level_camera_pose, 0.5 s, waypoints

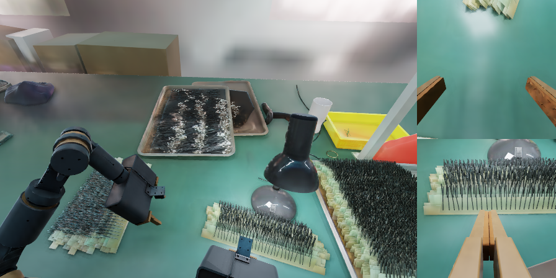R 84 500 188, 23 67 70, 95 -1 -31, 0. L -132 500 299, 44 90 2, 3 0 -100, 72. Base. Camera 573, 1 64 77, 100 -1 0
R521625297523567570595499469000 L467625325544590502503500400072 B500500500

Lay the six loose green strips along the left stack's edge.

R521625297522567571595499470000 L467625325544590502504500400072 B499476501
